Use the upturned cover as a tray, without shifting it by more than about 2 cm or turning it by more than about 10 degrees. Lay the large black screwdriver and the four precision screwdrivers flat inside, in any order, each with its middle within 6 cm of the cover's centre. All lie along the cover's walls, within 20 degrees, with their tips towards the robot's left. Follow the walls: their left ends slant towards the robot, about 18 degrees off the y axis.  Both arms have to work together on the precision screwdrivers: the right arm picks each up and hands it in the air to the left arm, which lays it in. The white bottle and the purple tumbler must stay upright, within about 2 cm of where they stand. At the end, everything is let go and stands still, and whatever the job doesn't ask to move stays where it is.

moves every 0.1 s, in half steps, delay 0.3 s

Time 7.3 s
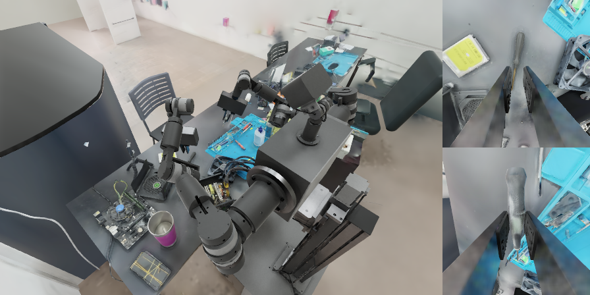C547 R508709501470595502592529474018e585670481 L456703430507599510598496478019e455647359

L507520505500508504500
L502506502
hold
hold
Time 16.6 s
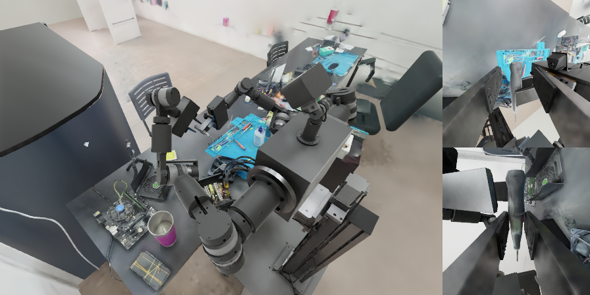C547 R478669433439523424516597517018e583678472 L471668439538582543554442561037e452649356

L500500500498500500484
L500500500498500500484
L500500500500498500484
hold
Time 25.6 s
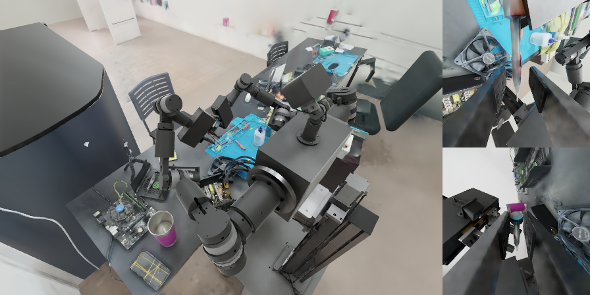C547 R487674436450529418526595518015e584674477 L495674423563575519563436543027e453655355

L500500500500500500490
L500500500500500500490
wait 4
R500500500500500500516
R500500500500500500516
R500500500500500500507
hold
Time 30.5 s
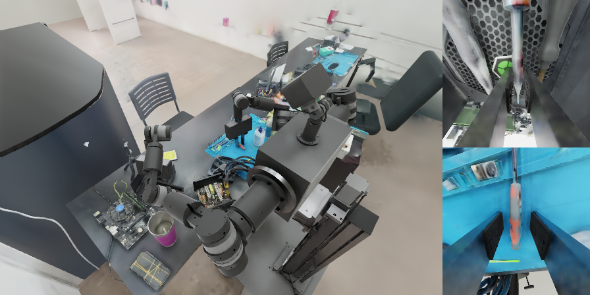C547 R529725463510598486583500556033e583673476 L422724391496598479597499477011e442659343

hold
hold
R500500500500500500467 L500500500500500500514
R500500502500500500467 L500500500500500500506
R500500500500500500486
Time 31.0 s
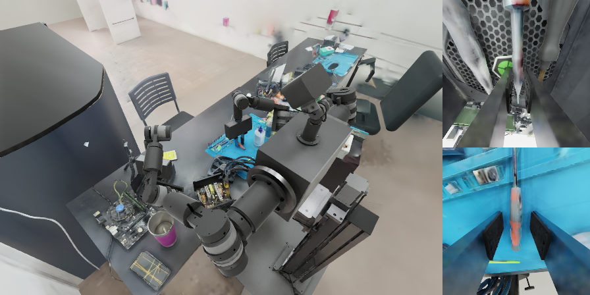C547 R528725463510598486583500556033e583673476 L422724391496598479597499477011e442659343

R500500500500500500486
R500500500500500500486
hold
hold
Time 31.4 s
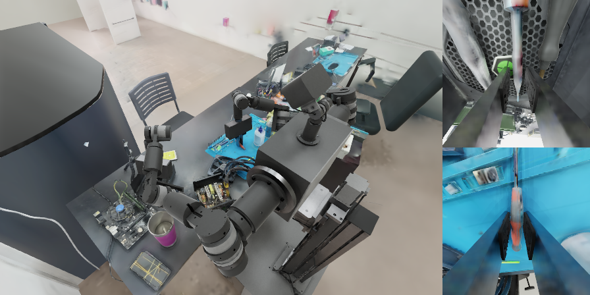C547 R528725463510598486583500556015e583673475 L422724391496598479597499477018e442658343

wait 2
L500474500
L500448500502500500500
R500474502 L500416502512500499500
R498448502 L500394502518500496500
R482420498493500511490 L516402514522520496500
R467402494486500522490 L535414528526538497500
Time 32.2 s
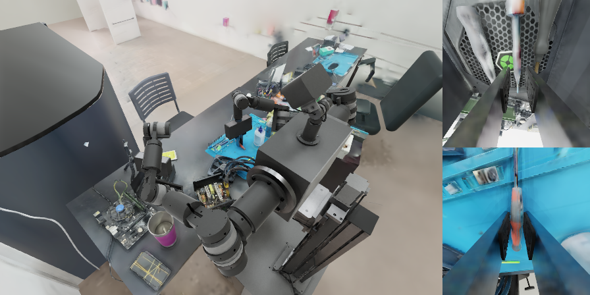C547 R529724463510598486583500556015e583672476 L422716391496598481597500476017e441656343

R450414485478500535490 L548440535526548499500e502512496
R439430478471502545490 L552464537522552500500e508522501
R437438477469504548490 L557472540522554500505
R435442477467502548490 L557470540522554502505
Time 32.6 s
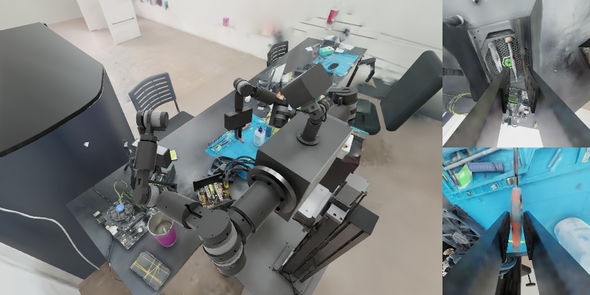C547 R524708462499598478582513556015e582668478 L427697396496600499591503458017e437653339

R435442475467502550490 L557470540522554502505
R437442477467504550490 L557470540522554500500
R437440477467502548490 L557470540522554500500
R437440475467502548490 L559470540522554500500e514508515
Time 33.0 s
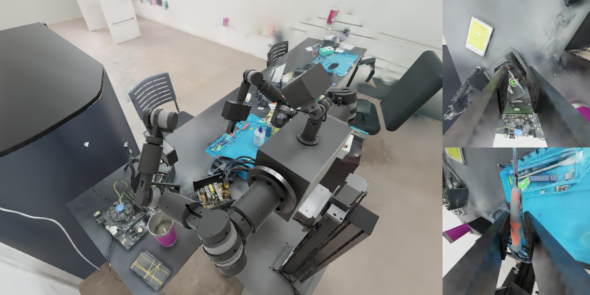C547 R510694456466583457570553547015e587672481 L439689404498599517567513427023e438655339

R443446478471502543490 L559468540520554500505e516508518
R449452479472502539490 L559468540520554500505
R462462484479502530490 L559470540522554500500
R472472487484502522490 L557468540522554500500
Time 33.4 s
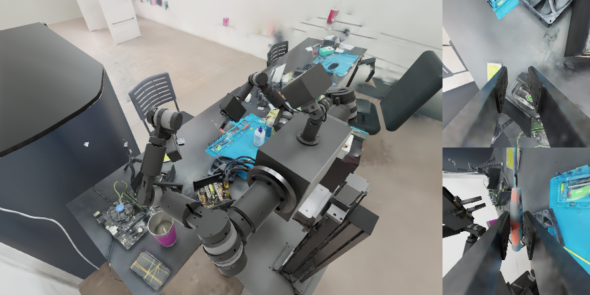C547 R496682452440554441545584530015e591682477 L451683412508595531532527409026e440656340

R485486494491500511490 L557468540522554500500
Re509496511 L556468538522552500500
Re512494517 L558468538522554500507e523492530
L558468538522554500507e526486533
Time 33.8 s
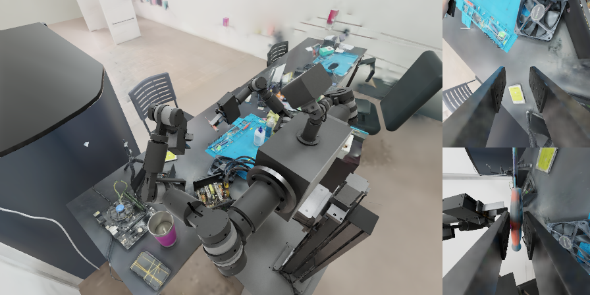C547 R489675448431532436527595517015e592687472 L463677421523589539493542409029e442656344

L561468540522554500500
L561466540522554500500
L554470534518548500500
L548474531516544500500
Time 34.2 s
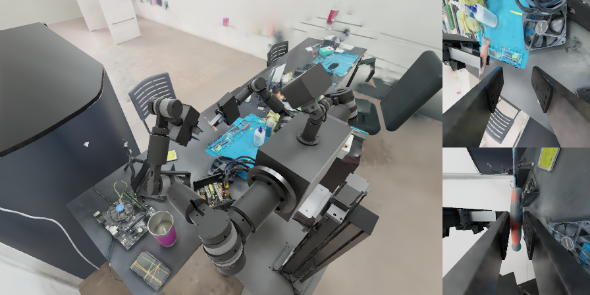C547 R489675448431531435527595516015e593687474 L476670429540582541458556428036e446653349

L543496527512528501500
Re509496513 L539518524506512499500
Re509496513 L521516512502506500500
L506506503e496496498
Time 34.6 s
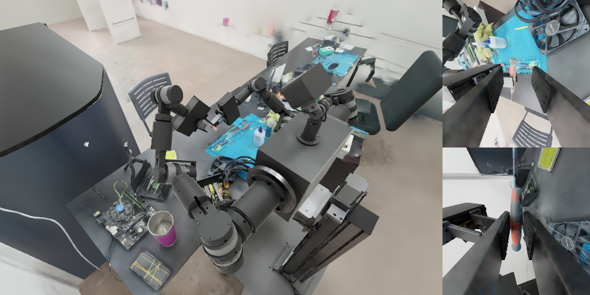C547 R489675448431531435527595516015e593687474 L487665436553577535437563455036e451646356

Le493494495
hold
hold
hold
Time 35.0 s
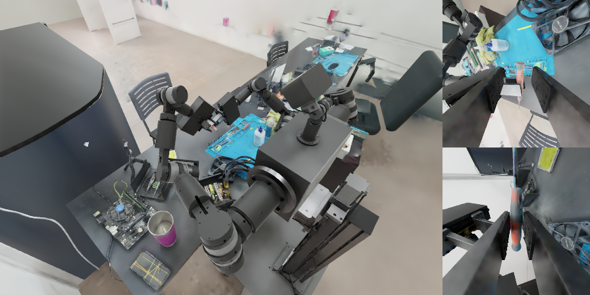C547 R489675448430531435527595516015e594686475 L491667439554577535435564459036e453646357

hold
hold
hold
L502512504
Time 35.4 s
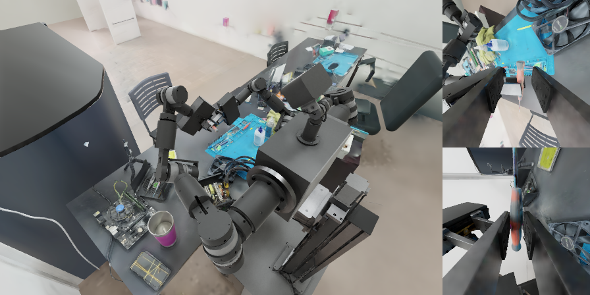C547 R489675448431531435527595516015e594686475 L491667439554577535435564459036e453646357

L509526509
L513532511
L515532512
L515526510500500500492
L515522508500500500492e496504496
L509512505500500500469e494498497
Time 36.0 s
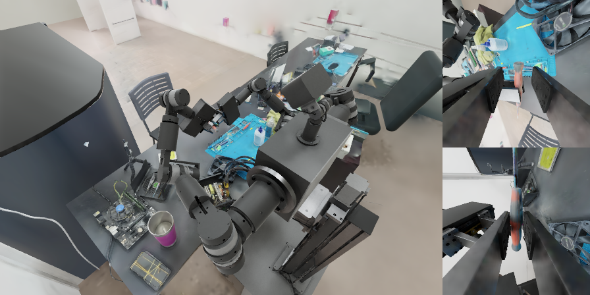C547 R489675448431531435527595516015e594686475 L493672441554577535435564459036e454648357

L500504502500500500471
L500500500500500500487
L500500500500500500487
L500500500500500500487
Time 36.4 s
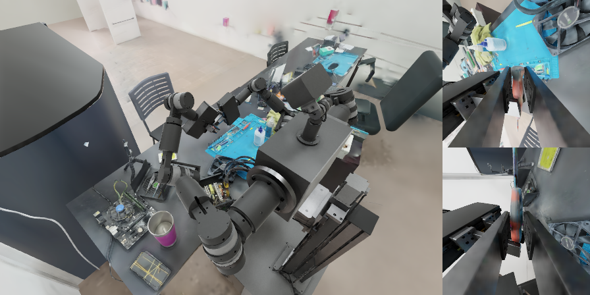C547 R489675448431531435527595516015e594686475 L495676442554577534435564459015e454650357

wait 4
R500500500500500500516
R500500500500500500516
R500500500500500500507
hold
hold
hold
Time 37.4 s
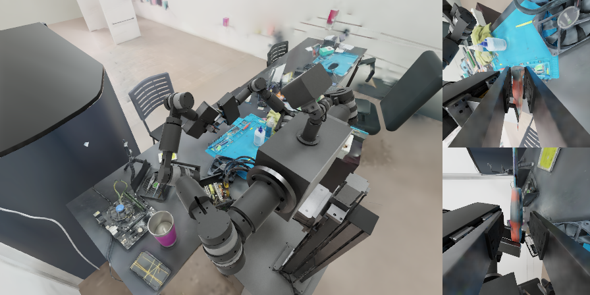C547 R489675448431531435527595516031e595686475 L495676442554577534435564459015e454650357

R518494516
R534486533
R552494551501512490500 L487504495496488496490
R565504563502522482500 L475508491491478495490
R561528564503532474500 L458514484487466495490
R552542557502540468500 L447516480483456496490
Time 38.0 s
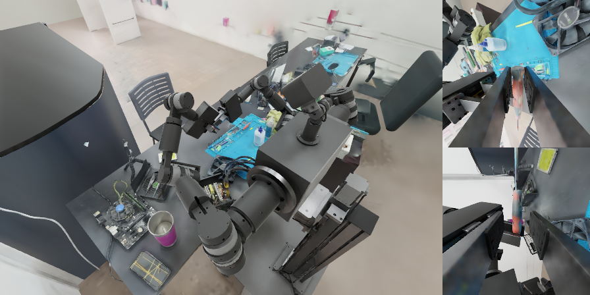C547 R493672453430531436528595516031e598686478 L495676442554577535436564458015e453650356

R552548553504542465500 L441518478481452494490e468518463
R554548554506544465500 L435522477481448494490e470516463
R554548554506544467505 L433522475481448494490
R554546554504544465505 L433522475479448492490
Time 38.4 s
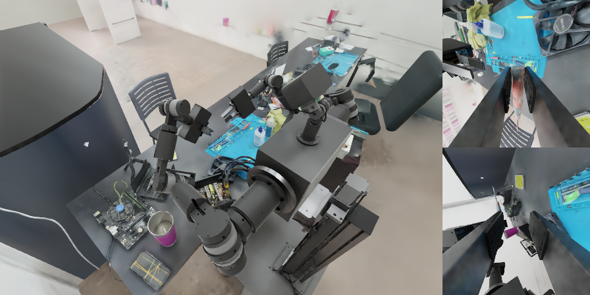C547 R506678465424547455550586506031e608689482 L485678439547578541455561435015e449655351

R556546554504542465500 L435520475479446492490
R556546552504540465500 L437520475479448494490
R556546554504542465500 L435520475479448494490
R554544554504542465500 L435520477481448494490e499510492
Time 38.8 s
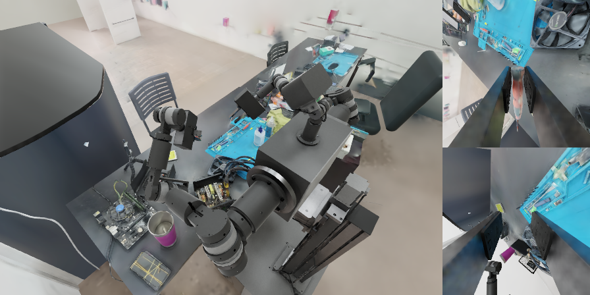C547 R518688477429568482570570488035e614688485 L472682434534583545489551415015e443658345

R558546556504542465505 L435520475481448494490e502510496
R563550560504544465505 L437520475479446492490
R560548556503538470500 L437518475479446494490
R556544550503534472500 L435518475479448494490
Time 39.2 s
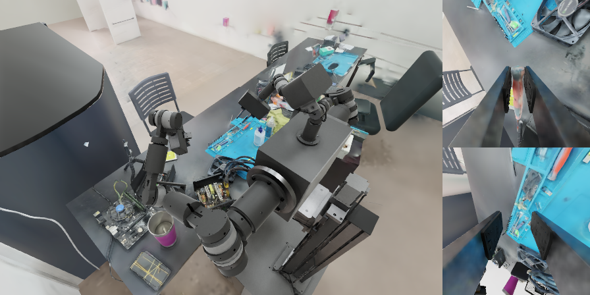C547 R530698488447585504579550465037e613685488 L457687428520588543527537411015e442659342

R545534541502526478500e493504495 L435520473479448492490
R532526531500518486500e495506492 L437518475481446494490
R515514512501510494500 L437518475481448494490
R504502504 L437518475479448492490
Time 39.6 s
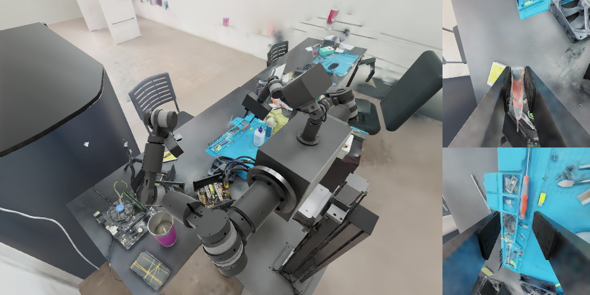C547 R542708500471594517575534444039e612683489 L444691423510593534563520425015e441657342

R500500500 L439520475479448494490e510480521
L439522475479448494490e513476523
L456554481479462496490
L472582487480476500490
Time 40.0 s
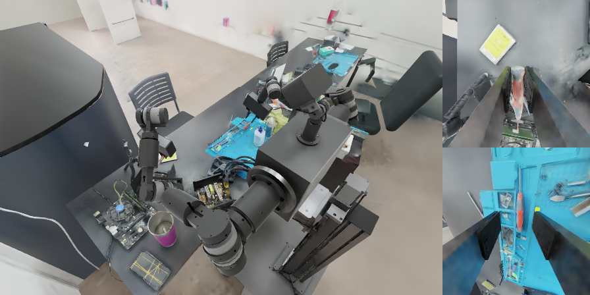C547 R545710503476595520573531439039e612684488 L430696417504598522589507455015e441654344

L487574495484488502490
L498556500490498501490
L500528498
L500506500
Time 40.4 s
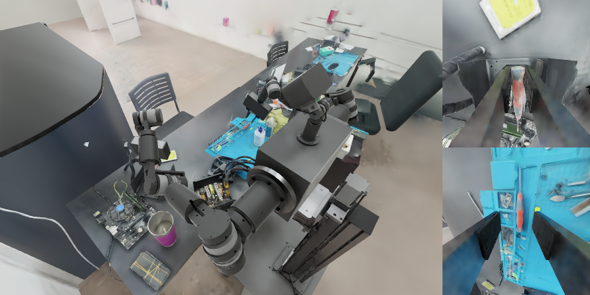C547 R545710503476595520573531439039e612684488 L421708413502600508598500479015e444651348

hold
hold
hold
hold
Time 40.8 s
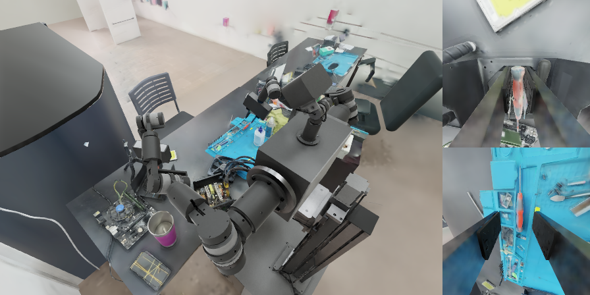C547 R545710503476595520573531439039e612684488 L422714413502600504598499479015e446652350

R496522500498498496494 L500518500498500500490
R490542503495498494494 L498534500496500502490
R490552501495498494492 L498538500
R492554501495498494493 L500540500498500500490
R496544500 L500532498
R498534500 L500524500
R500518500 L500512500
